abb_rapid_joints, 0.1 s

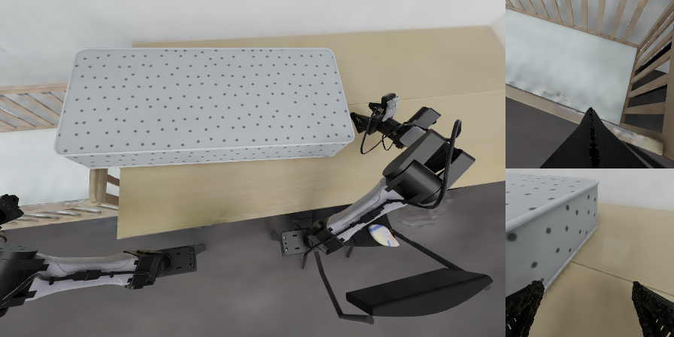R joints -50 125 82 -9 -65 -48, 425 -519 81, 86 37 -35, 38 -92 -3, 94. L joints 70 113 75 -22 32 43, 245 645 65, 65 20 -73, 30 -95 1, 0. Camera 53 -5 711, 29 -11 -95, -14 -99 7
T_ROB_R: MoveAbsJ [-50.4,125.4,81.9,-9.4,-64.6,-48.1], vmax, fine, tool0;
T_ROB_R: g_MoveTo 94.0;
T_ROB_L: MoveAbsJ [70.0,112.8,75.3,-22.5,32.5,42.5], vmax, fine, tool0;
T_ROB_L: g_MoveTo 0.0;

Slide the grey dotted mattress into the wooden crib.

T_ROB_R: MoveAbsJ [-46.7,131.6,89.8,-6.9,-61.1,-43.8], vmax, fine, tool0;
T_ROB_L: MoveAbsJ [69.7,113.1,75.1,-21.9,32.5,41.9], vmax, fine, tool0;
